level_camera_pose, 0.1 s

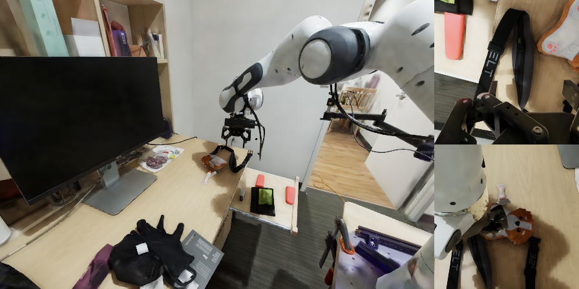R 117 445 828, 0 100 -1, -99 0 11, 84. Camera 551, 3 47 88, 100 -5 0
R529611457500600499401500511084

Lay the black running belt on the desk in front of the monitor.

R529620459500600500400500509061
